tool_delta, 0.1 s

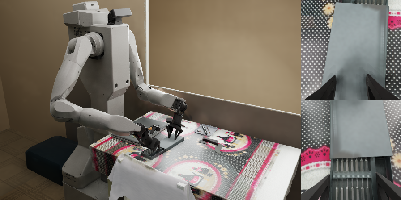R 25 863 1532, 43 77 47, 74 0 -67, 61. L 137 851 1642, -28 82 -49, -84 5 55, 41. Camera 888, 0 34 94, 100 0 0

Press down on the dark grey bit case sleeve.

R501498500501501500514 L484513513497497498501
